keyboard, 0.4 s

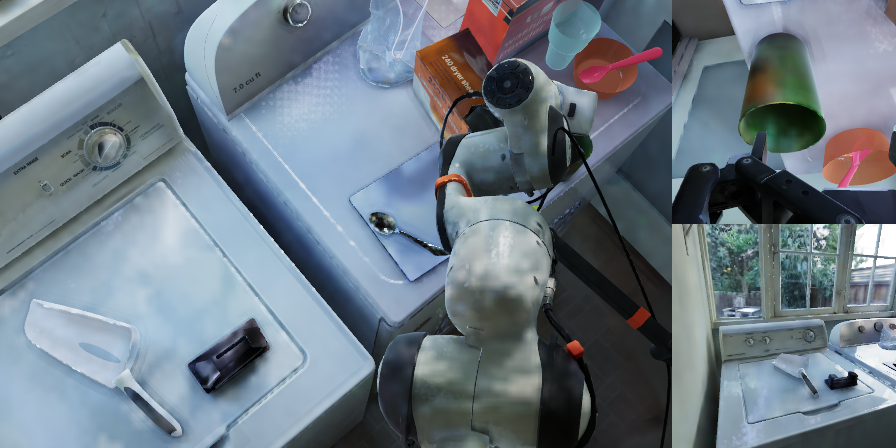R 384 1175 607, 46 85 25, -47 -1 88, 84. Camera 1295, 0 94 34, 100 0 0

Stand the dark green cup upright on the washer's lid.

> d4 r6 s13 x1
